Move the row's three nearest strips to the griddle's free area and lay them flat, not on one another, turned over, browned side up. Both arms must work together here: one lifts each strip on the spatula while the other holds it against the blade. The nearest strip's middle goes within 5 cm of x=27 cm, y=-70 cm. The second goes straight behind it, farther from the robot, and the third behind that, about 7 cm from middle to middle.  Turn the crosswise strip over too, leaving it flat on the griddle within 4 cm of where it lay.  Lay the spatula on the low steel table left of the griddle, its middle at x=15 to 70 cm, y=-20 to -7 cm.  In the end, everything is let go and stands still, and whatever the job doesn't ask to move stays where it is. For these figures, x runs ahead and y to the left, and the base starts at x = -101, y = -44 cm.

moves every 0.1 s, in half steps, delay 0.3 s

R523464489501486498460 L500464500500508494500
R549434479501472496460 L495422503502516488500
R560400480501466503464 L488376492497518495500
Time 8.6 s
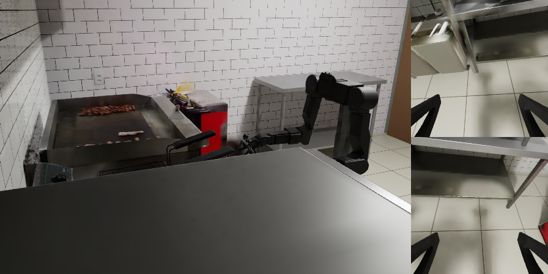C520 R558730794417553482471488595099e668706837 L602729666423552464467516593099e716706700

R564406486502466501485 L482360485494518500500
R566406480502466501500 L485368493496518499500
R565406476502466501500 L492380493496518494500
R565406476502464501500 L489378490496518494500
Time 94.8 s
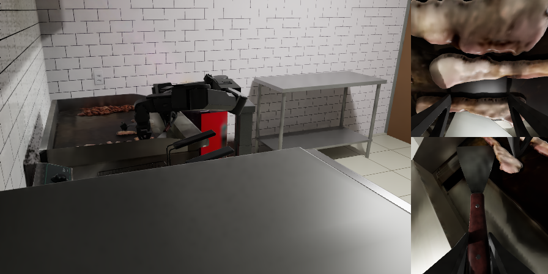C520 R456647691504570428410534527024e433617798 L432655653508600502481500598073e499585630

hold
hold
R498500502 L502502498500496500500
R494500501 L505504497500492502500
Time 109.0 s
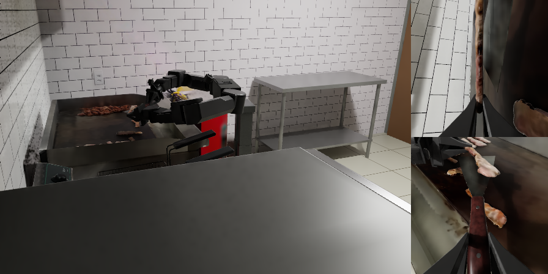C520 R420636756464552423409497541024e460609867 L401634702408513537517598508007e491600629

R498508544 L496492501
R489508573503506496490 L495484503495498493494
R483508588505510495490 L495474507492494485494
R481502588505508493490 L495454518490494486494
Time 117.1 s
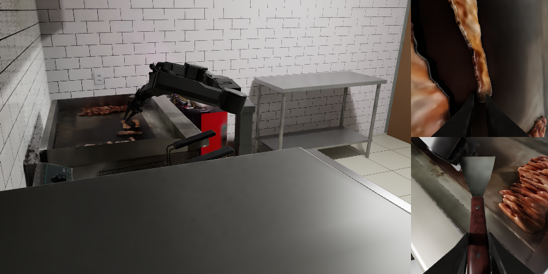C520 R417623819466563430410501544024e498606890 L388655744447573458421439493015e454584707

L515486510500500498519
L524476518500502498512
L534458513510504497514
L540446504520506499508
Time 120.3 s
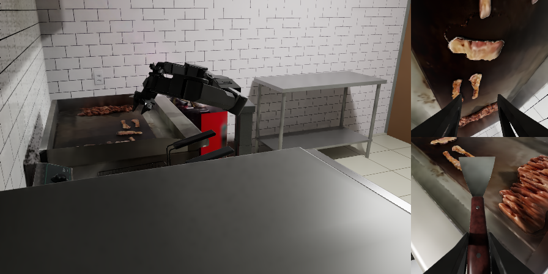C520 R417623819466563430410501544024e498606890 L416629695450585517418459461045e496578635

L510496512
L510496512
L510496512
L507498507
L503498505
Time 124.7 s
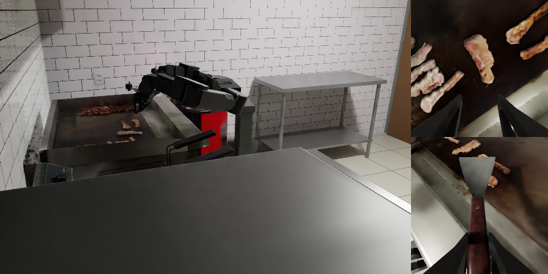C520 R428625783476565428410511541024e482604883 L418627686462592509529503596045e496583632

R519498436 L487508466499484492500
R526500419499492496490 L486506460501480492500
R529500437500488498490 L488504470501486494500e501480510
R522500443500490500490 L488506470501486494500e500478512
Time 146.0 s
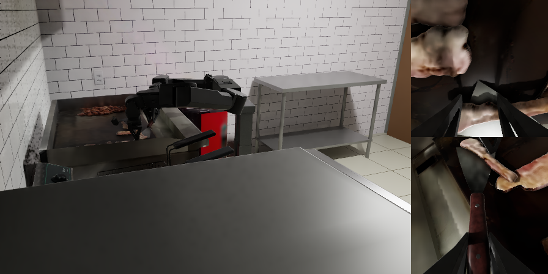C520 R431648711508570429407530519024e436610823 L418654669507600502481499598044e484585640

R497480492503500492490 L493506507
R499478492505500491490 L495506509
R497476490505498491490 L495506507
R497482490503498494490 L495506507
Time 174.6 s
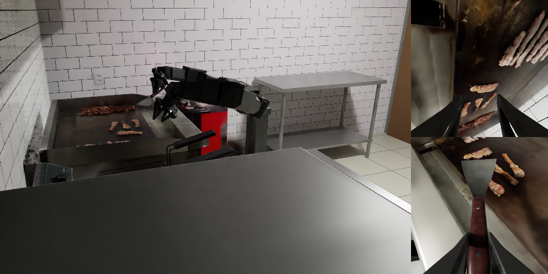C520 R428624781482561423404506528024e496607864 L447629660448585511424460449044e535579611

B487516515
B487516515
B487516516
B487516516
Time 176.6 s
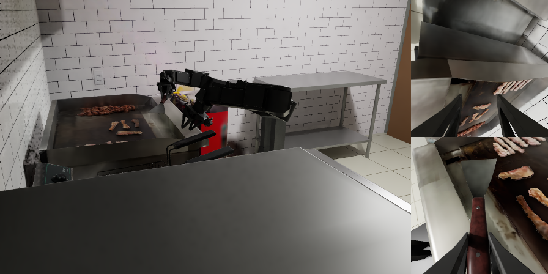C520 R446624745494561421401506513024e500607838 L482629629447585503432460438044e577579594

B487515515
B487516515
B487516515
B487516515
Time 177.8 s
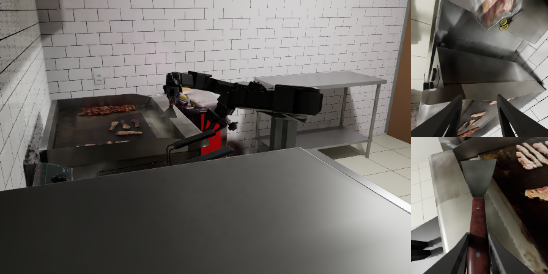C520 R458624726501561421400506504024e504607823 L505629614447585498438460433044e602579587

B487516515
B488516515
B488516515
B488516515
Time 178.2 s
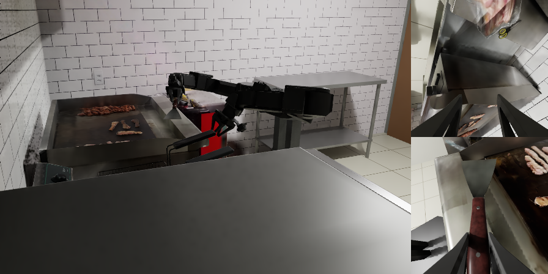C520 R463624719503561421400506501024e506607818 L514629608447585496440460431044e612579585

B487516516
B487516516
B487516516
B487516515
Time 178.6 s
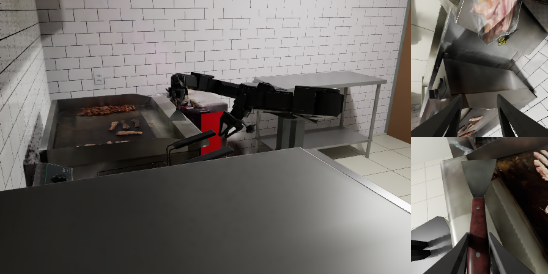C520 R468624713506561421400506498024e508607813 L522629603447585495442460429044e621579583

B487516515
B487515515
B487515515
B487516515
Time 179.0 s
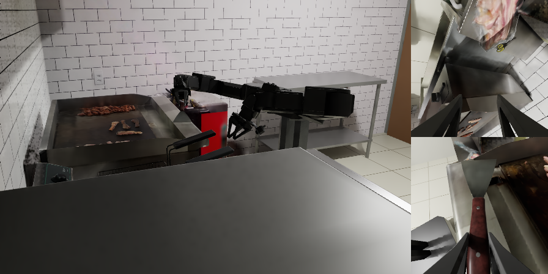C520 R473624707508561421400506495024e510607808 L530629599448585493445460427044e630579582

B487516515
B487516515
B487516515
B488516516
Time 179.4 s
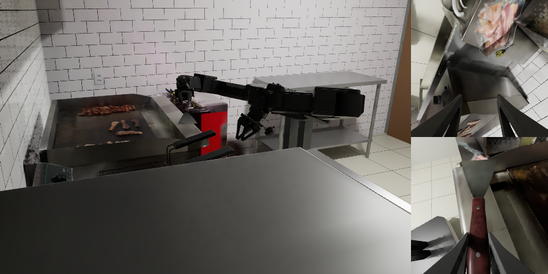C520 R479624701510561422401506492024e512607803 L539629595448585491447460425044e639579581

B488516515
B488516516
B487516515
B487516515
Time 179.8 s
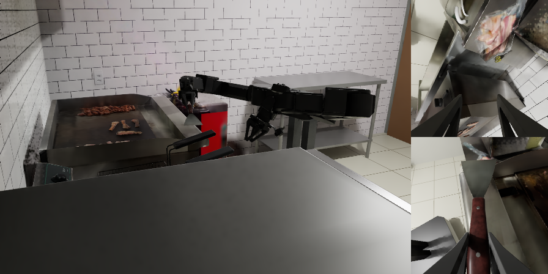C520 R483624696513561422401506489024e514607799 L546629592448585490449460424044e647579580

B487516515
B487516515
B487516516
B487516516
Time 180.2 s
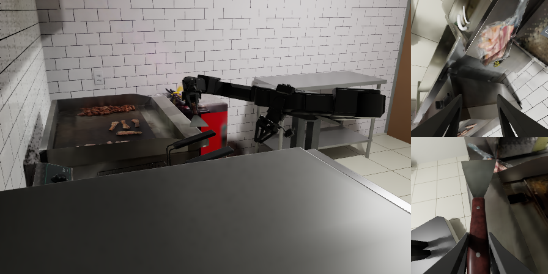C520 R490624690515561422401506486024e517607794 L556629588448585488452460422044e657579579

B487516515
B488516515
B488516515
B491512511
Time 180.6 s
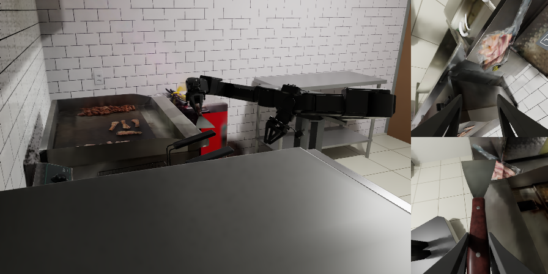C520 R495624684518561423402506482024e519607789 L565629584449585487454460421044e666579579

B494508507
B496505503
hold
hold
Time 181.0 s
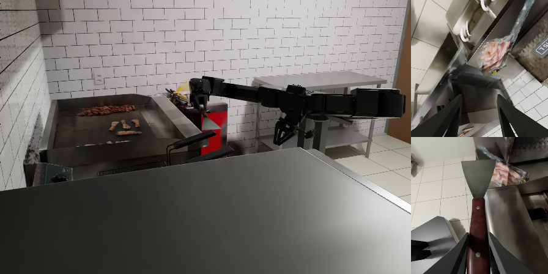C520 R501624680520561423402506480024e522607785 L574629581449585485456460420044e674579579

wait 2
R527500490500512503490
R557500480500526503490
R578498487499514507490
R582502483497514508490
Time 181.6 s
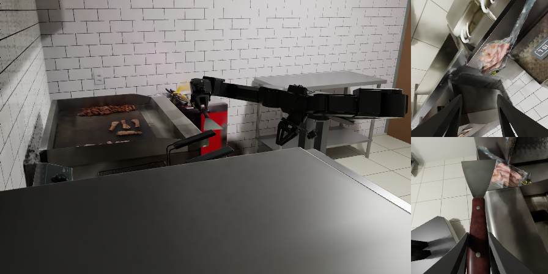C520 R501624678518561423402507483024e523607785 L575629581449585485457460419044e676579579

R571510477499528507490
R565508489500510508490
R566516484499508510490
R544526479496530507490
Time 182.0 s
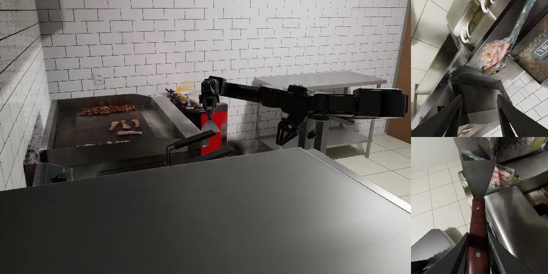C520 R510626674500561421400507505024e525607788 L575629581449585485457460419044e676579579

R562546475500526506490
R581564468503518506490
R568576469503520503490
R561586476503520500490
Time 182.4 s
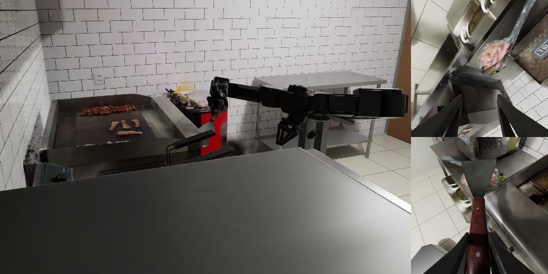C520 R515628672479558421404503528024e524607786 L575629581449585485457460419044e676579579

R549560484503506500490
R544562487504502499490
R517564492500518503490
R531576486506508497490
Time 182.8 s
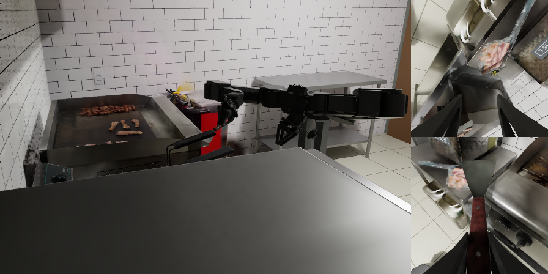C520 R523640667461556427412500547024e514608768 L575629581449585485457460419044e676579579

R541580484506494494490
R523586503510498490490e494548477 L503498503
R508566497 L501494501
R504578499
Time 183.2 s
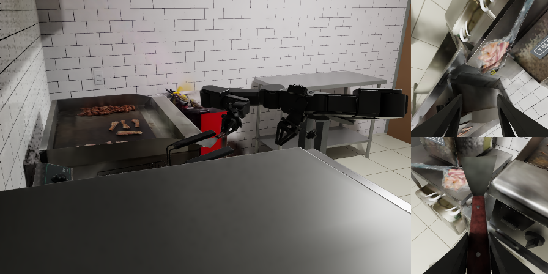C520 R525647663452551428416499555024e508613753 L574629581448584485457459419044e676579579

R504592499506500497490
R499586501
R501586499
R500588497
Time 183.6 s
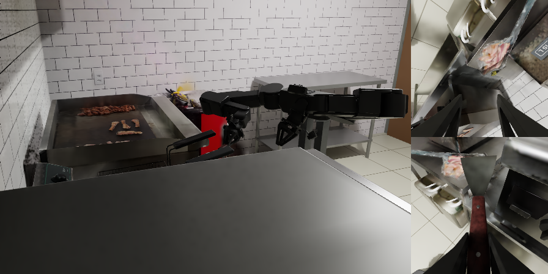C520 R528662663455555429416500554024e507623750 L575629581449585485457460419044e676579579

R501584493
R501584493
R503582489
R504582487504502499490
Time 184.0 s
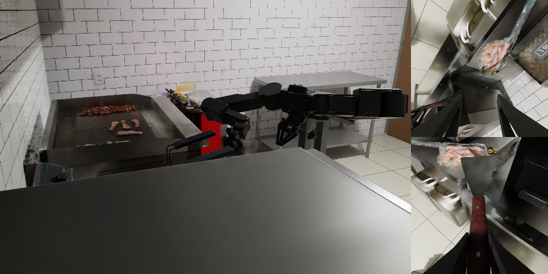C520 R528677663455555429416500553024e508633749 L575629581449585485457460419044e676579579

R500580486503510500490e518572476
R503580480501514501490e525582469
R506580477501514499490
R500572472501516499490
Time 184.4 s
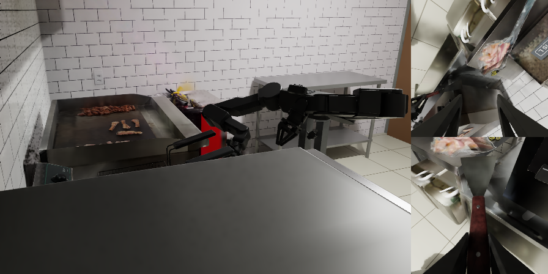C520 R528694660454556431416499555024e510644746 L575629581449585485457460419044e676579579

R490568470500520500490
R497572469500518500490
R496576470503518497490
R489574469503520497490
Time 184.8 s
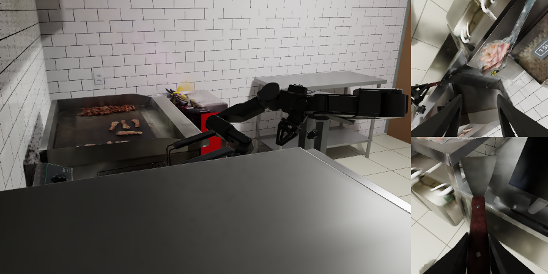C520 R528707655447555435422499563024e515658739 L575629581449585485457460419044e676579579

R483566466501520501490
R480566463503520500490
R476566462503522497490
R468558462501522499490
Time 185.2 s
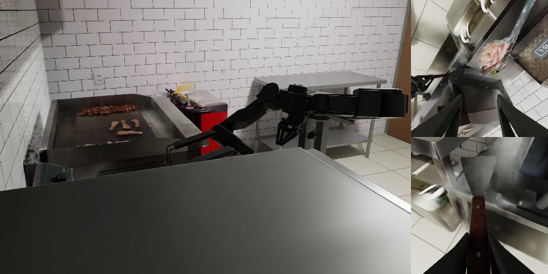C520 R526719648440554441430500571024e521669732 L575629581449585485457460419044e676579579

R463552463501522499490
R456550465504522499490
R455548466504522499490
R449538466503520500490
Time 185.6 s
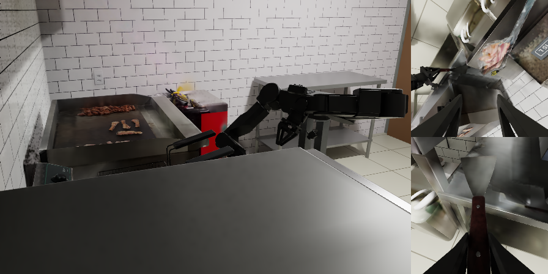C520 R521728638433554449440500580024e528677723 L575629581449585485457460419044e676579579

R439530465501520501490
R432520463501520501490
R426512463501516501490
R426510463500510503490
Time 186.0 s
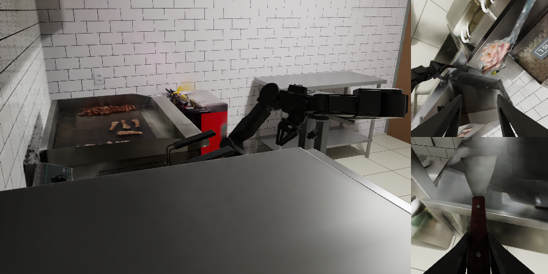C520 R513737631428555458450500586024e533681713 L575629581449585485457460419044e676579579

R426512472501510501490
R431512479503508500490
R441506480
R451502484
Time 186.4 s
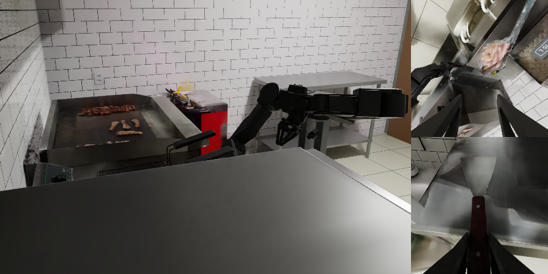C520 R501741623425554463456500590024e535679704 L575629581449585485457460419044e676579579

R460504489
R470504490
R477502491
R484504493
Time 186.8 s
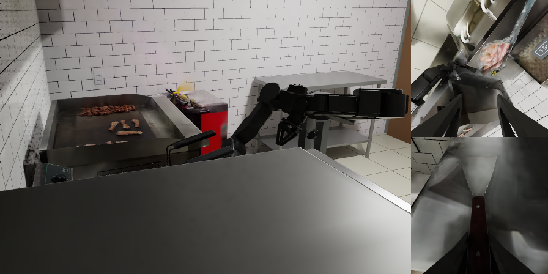C520 R490742619424555464457500590024e535676697 L575629581449585485457460419044e676579579

R492506494
R496510496
R497506494
R497506497
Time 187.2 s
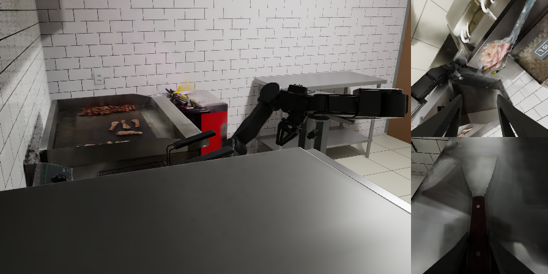C520 R487744618424555465457499590024e536674694 L575629581449585485457460419044e676579579

R499506496
R500504497
hold
hold
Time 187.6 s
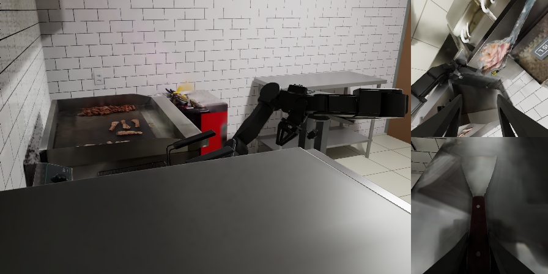C520 R486746618424555465457499590024e537675692 L575629581449585485457460419044e676579579

hold
hold
hold
hold
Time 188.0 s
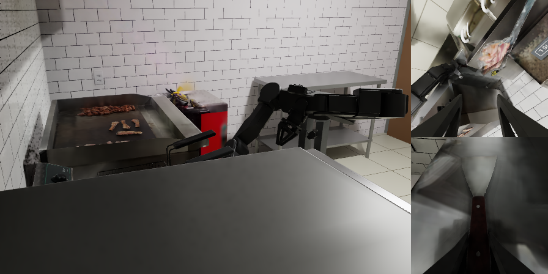C520 R486747617423554465458499591024e537675691 L575629581449585485457460419044e676579579

hold
R501500499500500500526
R501498499500500500526
R503498500500500500523
R500496500500500500506
hold
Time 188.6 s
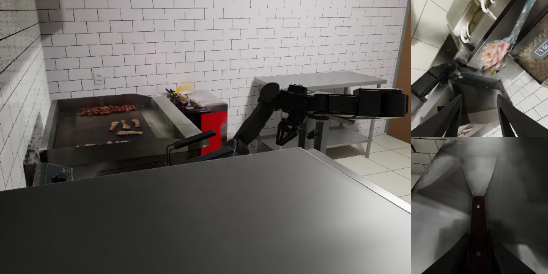C520 R486747617423554465458499591026e538674691 L575629581449585485457460419044e676579579

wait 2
R517484511
R537470520
R569454521496494499500
R593458540
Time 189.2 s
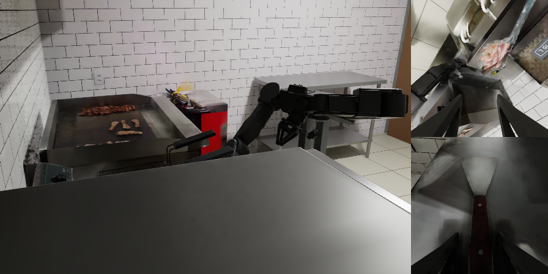C520 R486746617423554466459499591049e537675692 L575629581449585485457460419044e676579579

R574476520497492497500
R542492494496490499500
R510498499
R504502504
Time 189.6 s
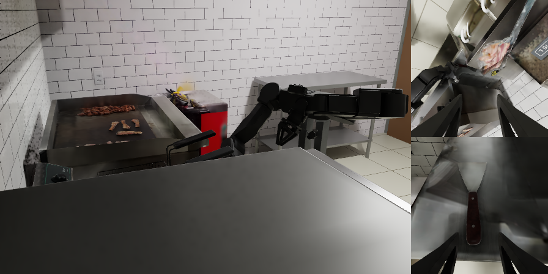C520 R496737623423555468461499592049e533676701 L575629581449585485457460419044e676579579

R506504503
R506502503
R507504504
R506504503
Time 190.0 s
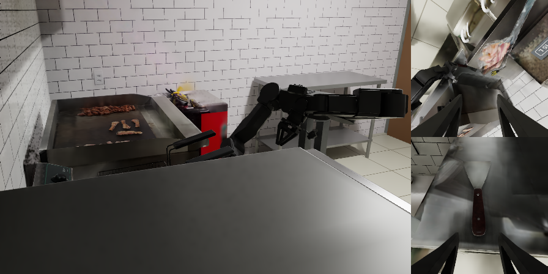C520 R498736623423554466460500592049e533677703 L575629581449585485456460419044e676579579

R506506503
R503504503
hold
hold
